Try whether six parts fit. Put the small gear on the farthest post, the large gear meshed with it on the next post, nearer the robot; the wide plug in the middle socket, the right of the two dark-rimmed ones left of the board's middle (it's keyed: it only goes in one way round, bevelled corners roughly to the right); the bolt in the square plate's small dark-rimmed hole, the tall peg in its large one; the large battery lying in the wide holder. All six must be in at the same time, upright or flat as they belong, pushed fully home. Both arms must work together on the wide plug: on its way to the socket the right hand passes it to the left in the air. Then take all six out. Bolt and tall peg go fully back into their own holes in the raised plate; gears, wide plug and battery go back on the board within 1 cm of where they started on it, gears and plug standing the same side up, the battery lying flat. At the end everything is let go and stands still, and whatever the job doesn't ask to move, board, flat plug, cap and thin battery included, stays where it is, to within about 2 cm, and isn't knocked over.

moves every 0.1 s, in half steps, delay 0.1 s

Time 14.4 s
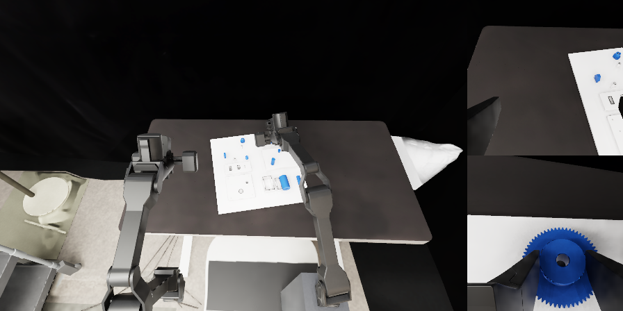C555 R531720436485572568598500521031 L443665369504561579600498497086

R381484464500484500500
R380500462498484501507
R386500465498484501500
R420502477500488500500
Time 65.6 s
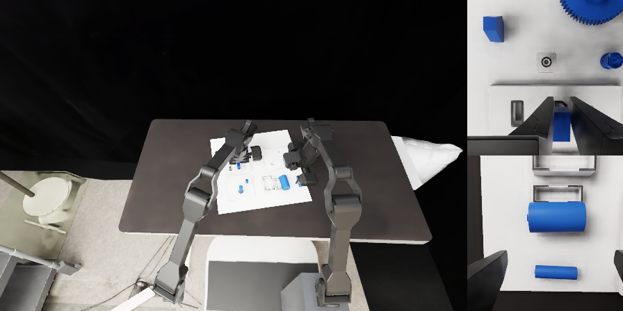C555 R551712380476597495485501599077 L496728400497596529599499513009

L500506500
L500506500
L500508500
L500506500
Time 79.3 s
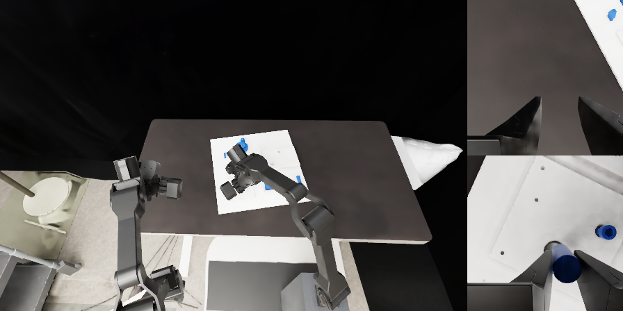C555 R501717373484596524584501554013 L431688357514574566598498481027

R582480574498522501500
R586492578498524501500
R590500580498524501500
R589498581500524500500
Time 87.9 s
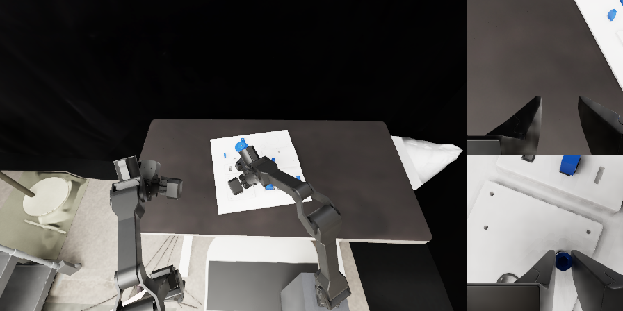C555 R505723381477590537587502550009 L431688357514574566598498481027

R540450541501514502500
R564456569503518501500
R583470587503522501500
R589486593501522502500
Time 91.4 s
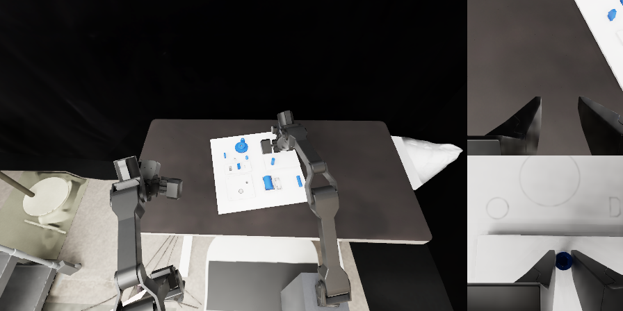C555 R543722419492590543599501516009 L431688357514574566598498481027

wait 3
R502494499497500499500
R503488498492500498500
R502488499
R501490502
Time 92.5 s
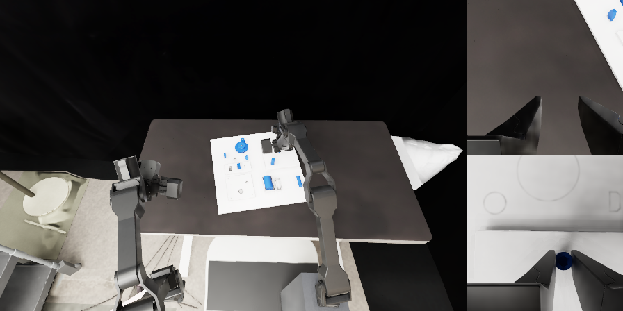C555 R543723419493592538599501515009 L431688357514574566598498481027

R499496503
R499496503
R499498503508500502500
R499496503513500501500
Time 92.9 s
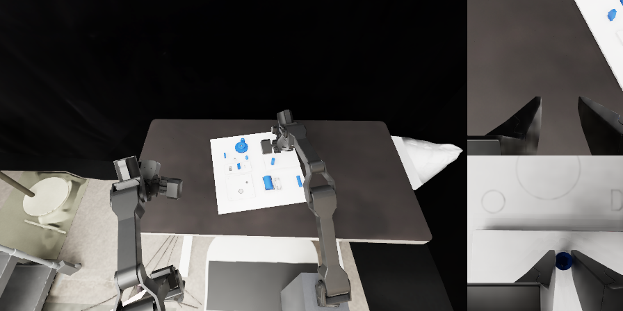C555 R543723419493592539599501515009 L431688357514574566598498481027

R499496503508500502500
R499492503
R499488503
R499490503
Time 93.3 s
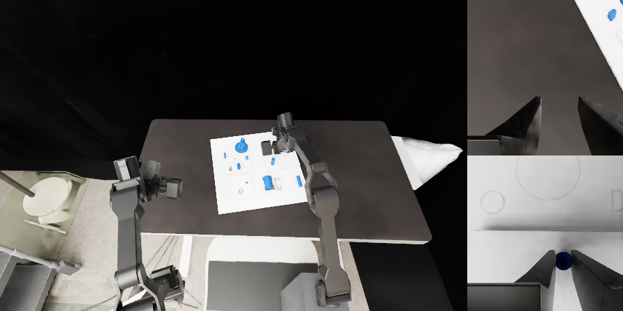C555 R543724419492590542599501515009 L431688357514574566598498481027

R500490504
R499496503
R498496501
R501496502
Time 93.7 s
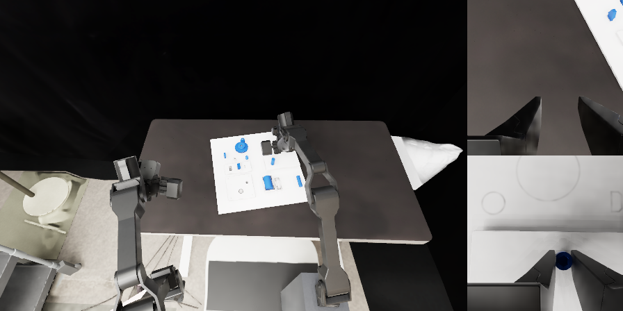C555 R543724419492590542599501515009 L431688357514574566598498481027

hold
hold
hold
hold
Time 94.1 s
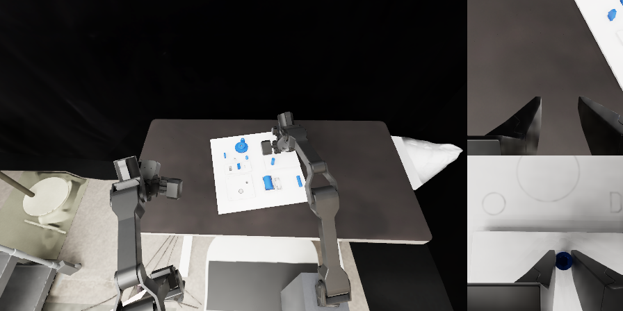C555 R543723419492590542599501515009 L431688357514574566598498481027

R498506501507500500500
R500512500514500503500
R498516497510500501500
R499514498
R499506498
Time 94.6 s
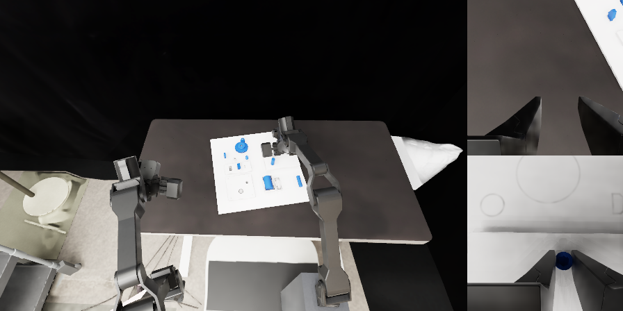C555 R543725419491587548599501516009 L431688357514574566598498481027

hold
R499502498498500501519
R502504499498500501519
R500500500500500500513
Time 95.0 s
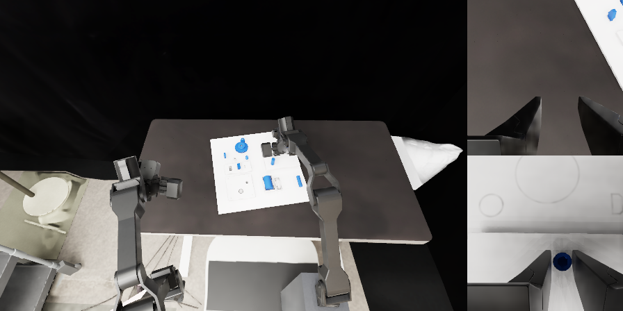C555 R543725419492587548599501515022 L431688357514574566598498481027

R500504496
hold
hold
hold
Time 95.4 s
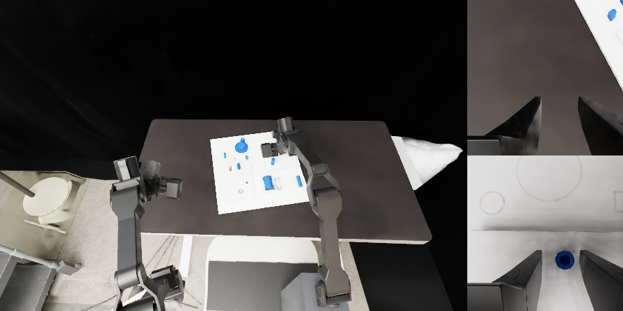C555 R543726419491587548599501516027 L431688357514574566598498481027

hold
R500484500
R500472500
R474464507506496501500
R445466511512490504500
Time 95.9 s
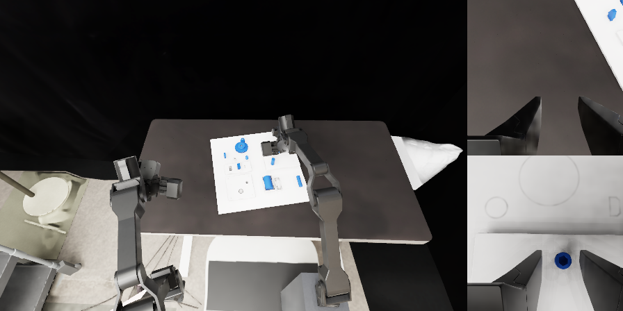C555 R542721419491587549599501516027 L431688357514574566598498481027

R411480516516484507500
R393492522519482507500
R383498524520482506522
R380498523522482505522
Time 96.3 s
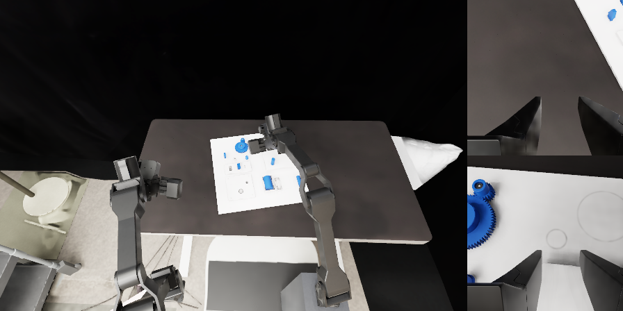C555 R521719423481579558596502528039 L431688357514574566598498481027

R393500522520484506510
R404504520518484506500
R437516513514490503500
R465522508510494501500
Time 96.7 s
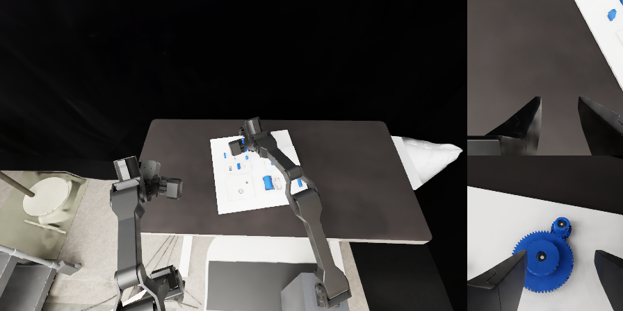C555 R504719427472571564593502538049 L431688357514574566598498481027

R488516503
R497506502
R501502502
hold
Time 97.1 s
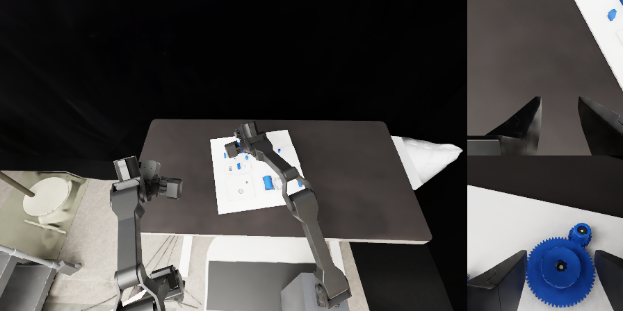C555 R500721428471569566592501540049 L431688357514574566598498481027

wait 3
R500512500
R496522498
R499524498
R500520500
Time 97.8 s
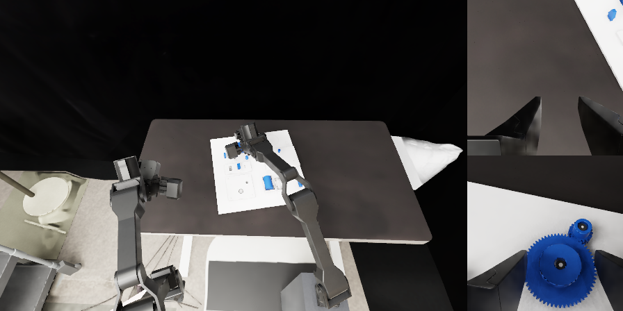C555 R501724427471569566592501540049 L431688357514574566598498481027

R500510500500500500478
R500504500500500500478
R500502500498500501491
hold
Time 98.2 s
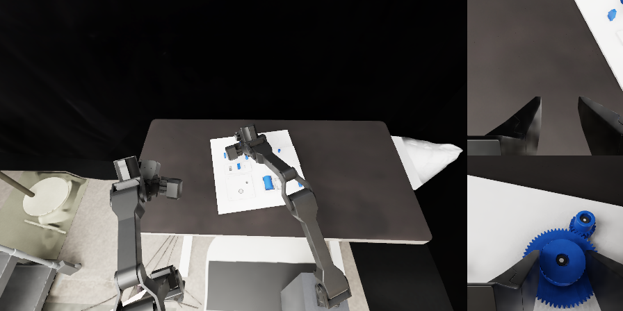C555 R501726427471569566592501539030 L431688357514574566598498481027

hold
hold
R499502498500500500507
hold
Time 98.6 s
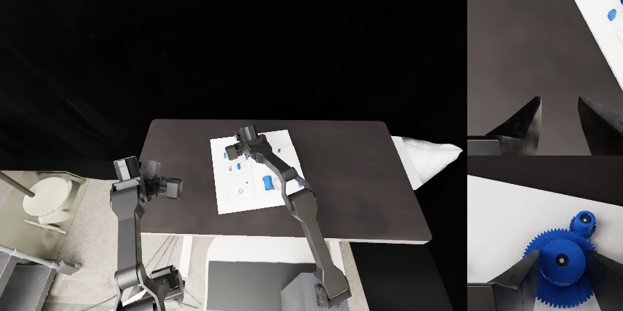C555 R501726427471569566592501539031 L431688357514574566598498481027

hold
hold
R500490500
R500480500
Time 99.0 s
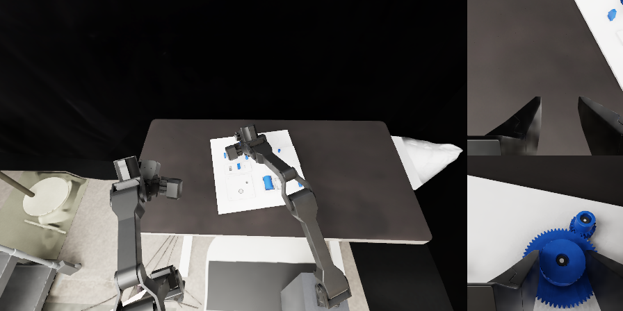C555 R501726427471570566592501539031 L431688357514574566598498481027

R499474498
R501468502
R515466505501504502500
R527468509500506500500
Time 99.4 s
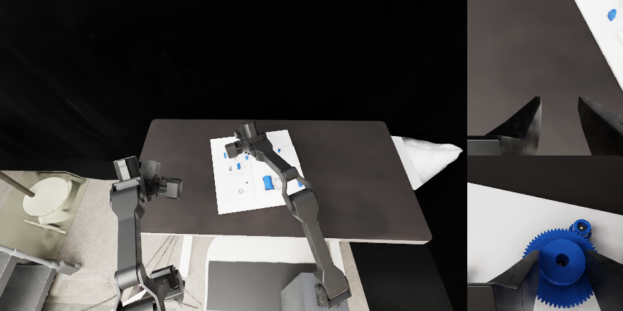C555 R501721427471570566592501539031 L431688357514574566598498481027

R564480519500512500500
R592488530500516500500
R614496535500518500500
R617496536501518502500
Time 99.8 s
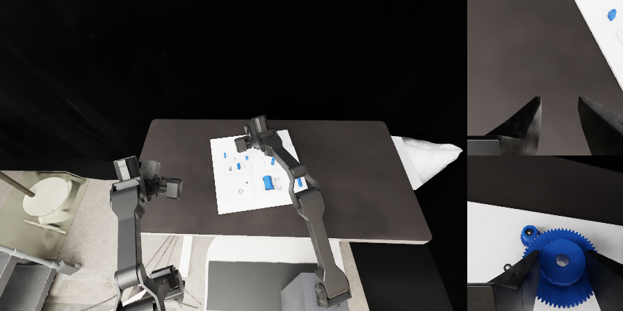C555 R518718433478570568596501529031 L431688357514574566598498481027

R603508533501518502500
R595518531500516500500
R559526520502512499500
R531528511502508499500
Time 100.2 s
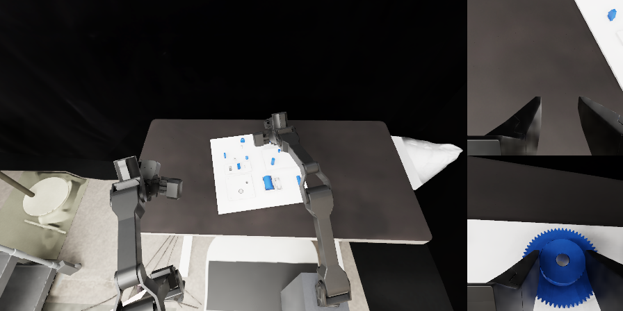C555 R537722438485570570598502519031 L431688357514574566598498481027

R508520505
R498506501
hold
hold
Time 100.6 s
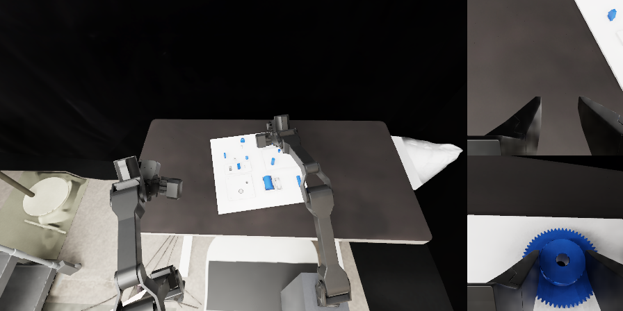C555 R537725438486570570598502518031 L431688357514574566598498481027

R500504500
R500512500
R500512500
R500510500
R500504500
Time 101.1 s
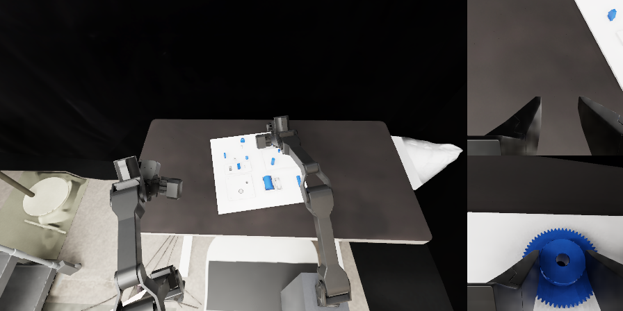C555 R537726438486570570598501518031 L431688357514574566598498481027

hold
R500502500499500498518
R500498500499500498518
R500498500500500500510
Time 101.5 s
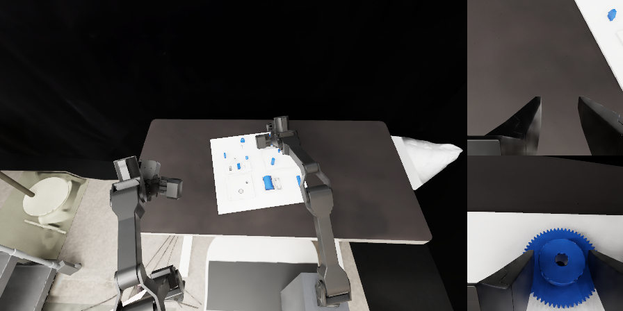C555 R537726438486570570598501518045 L431688357514574566598498481027

hold
hold
hold
hold
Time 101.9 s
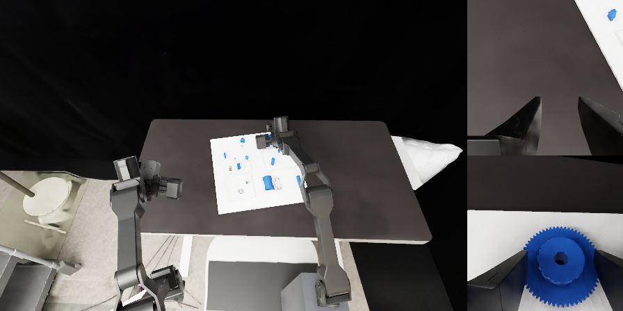C555 R537727438487570570598501518048 L431688357514574566598498481027

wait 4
R500484500
R499470498
R464458499506492501500
R431458498508488502500
R394476493511482503483
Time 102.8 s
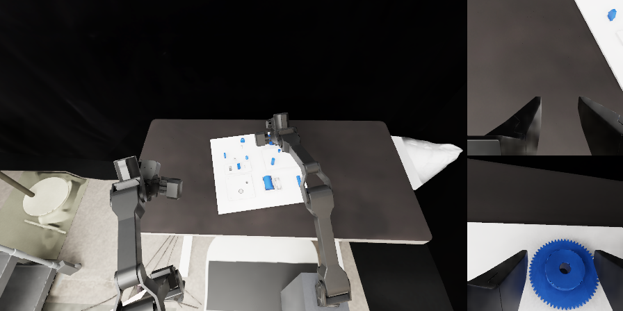C555 R533720438485568571598501520048 L431688357514574566598498481027

R380488492512482504483
R383500493512482504495
R393506494511484503507
R427516496508488502500
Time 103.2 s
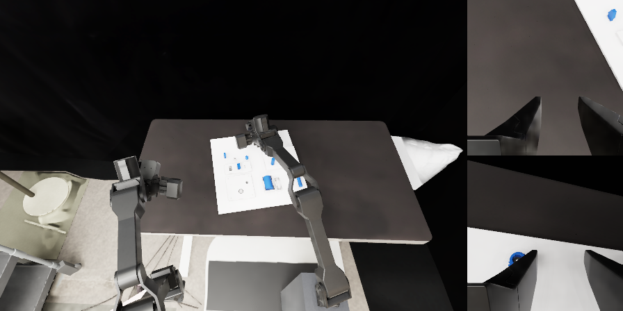C555 R507718437472561574594501534030 L431688357514574566598498481027

R460526499506492501500
R487520501
R497508499
hold
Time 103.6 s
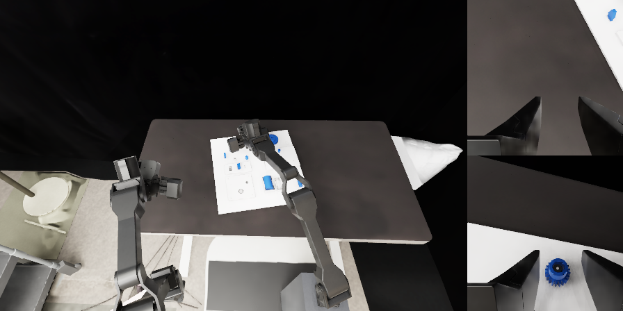C555 R503722437470559575593501537030 L431688357514574566598498481027

hold
hold
hold
R496508500
R498522501
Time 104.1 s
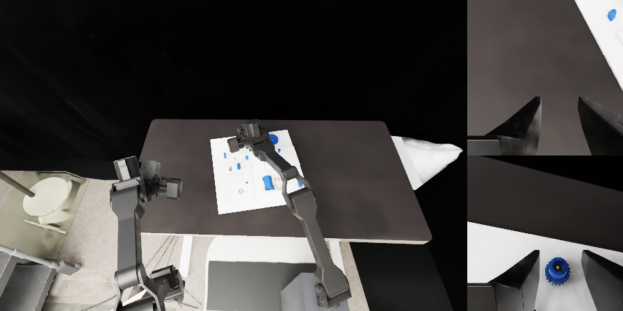C555 R503722437470559575593501537030 L431688357514574566598498481027

R498526501
R500524500
R500514500500502500479
R500506500500502500479
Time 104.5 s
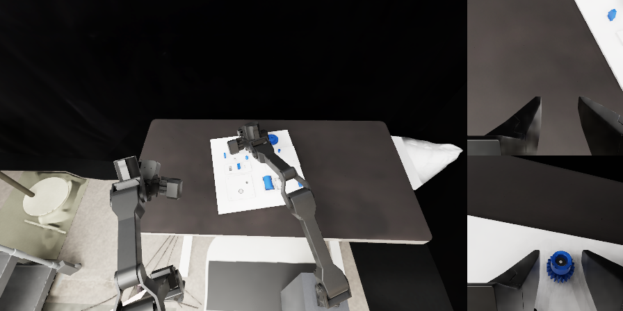C555 R502726437469559575593501537018 L431688357514574566598498481027

R500504500500500500492
hold
hold
hold
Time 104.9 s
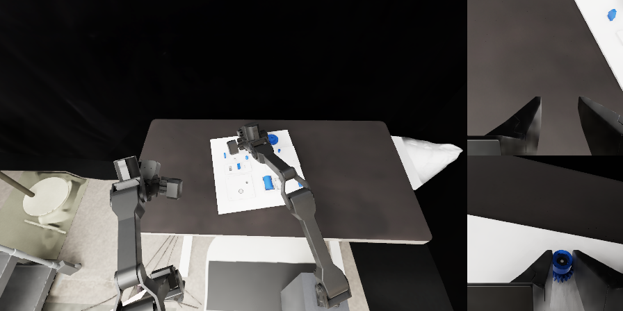C555 R502726437470559575593501537012 L431688357514574566598498481027

hold
R499492498
R501484497
R503474501
R501468502
R514468496500502500500
R529470489500506500500
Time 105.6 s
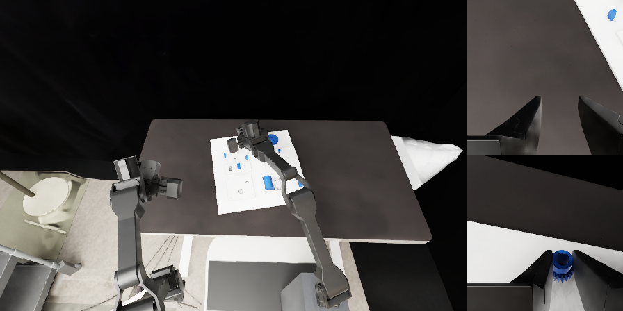C555 R503721436470559575593501537012 L431688357514574566598498481027

R561482481502510499500
R584492471502510499500
R596510468500512500500
R593518468500512500500
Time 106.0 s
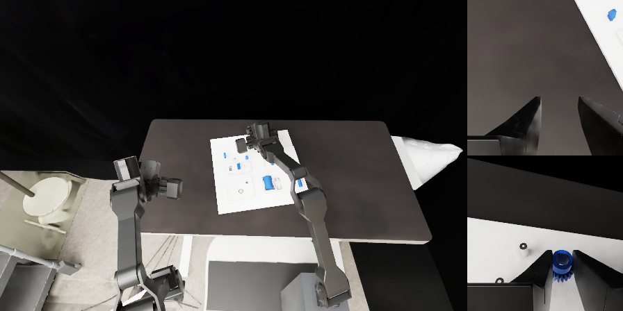C555 R518719431476559577596500529012 L431688357514574566598498481027

R559526477500508500500
R530528491502506499500
R508516497
R504504500
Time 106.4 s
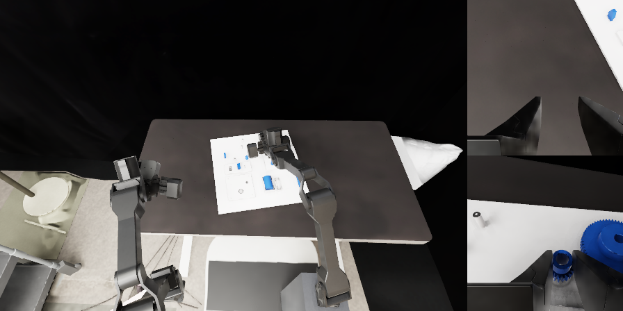C555 R526724428479559578597500525012 L431688357514574566598498481027

R500498500
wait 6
R503506501498500501500
R500512500
R500514500
R499516498
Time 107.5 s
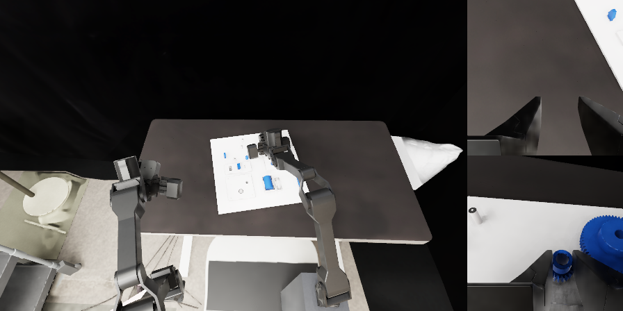C555 R526725428480559578597500525012 L431688357514574566598498481027

R499508498
R499504498
R499502498498500501518
R500500500498500501518
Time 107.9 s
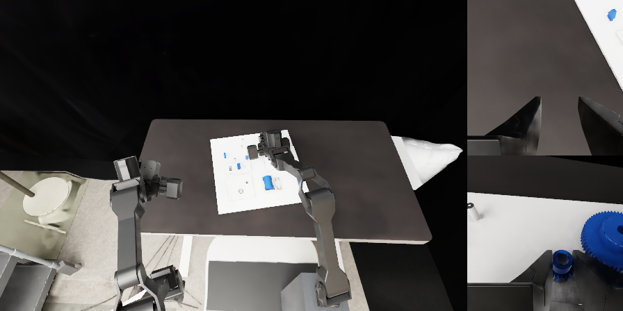C555 R526726428479559578597500525020 L431688357514574566598498481027

R500504500498500501510
hold
hold
hold
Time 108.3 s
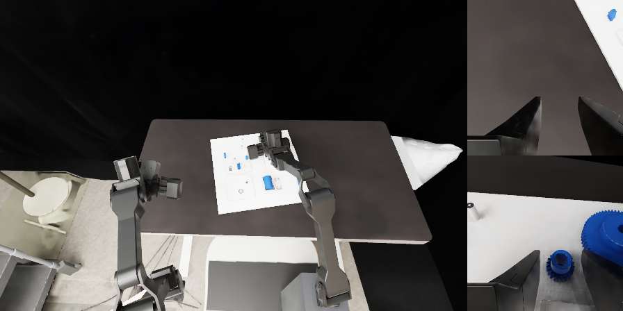C555 R526726428479559578597501525030 L431688357514574566598498481027

hold
R498482497
R496468493497500499500
R466468465489504497500
R438478438482508497500
R415492414476510496500
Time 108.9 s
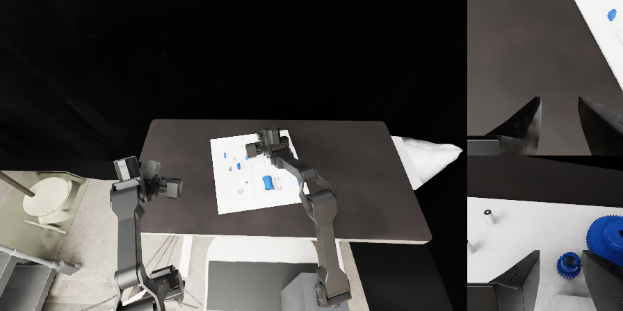C555 R519720422482564574597501523030 L431688357514574566598498481027

R414500407474510495500
R415504409474510495500
R419502416476510496500
R440502438485506498500
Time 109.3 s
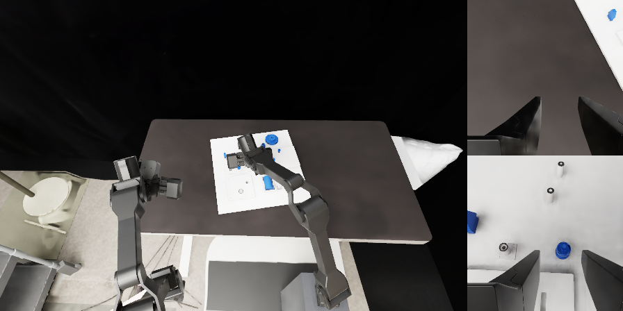C555 R504720406488576564598501517030 L431688357514574566598498481027

R463506459489504497500
R486506485
R495502496
hold
